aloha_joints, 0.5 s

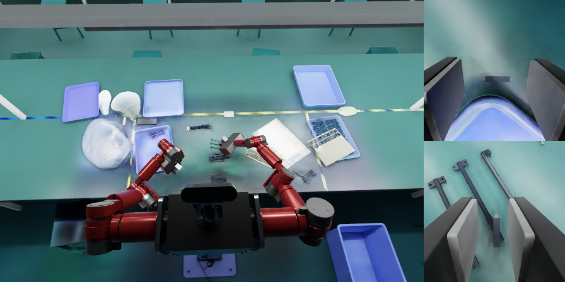R joints 151 -97 29 24 -111 40 -31, 575 -106 36, 42 47 -77, 75 -66 0, 20. L joints -115 -103 132 -82 -18 107 81, 401 190 44, -11 -14 -98, -77 64 0, 45. Camera -139 6 1376, 48 -3 -88, -4 -100 1
[-2.009, -1.800, 2.304, -1.427, -0.321, 1.872, 1.411, 0.57, 2.636, -1.692, 0.511, 0.417, -1.938, 0.692, -0.540, 0.26]

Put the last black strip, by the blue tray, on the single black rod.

[-2.009, -1.800, 2.304, -1.427, -0.321, 1.872, 1.411, 0.57, 2.636, -1.639, 0.496, 0.524, -1.974, 0.727, -0.463, 0.26]
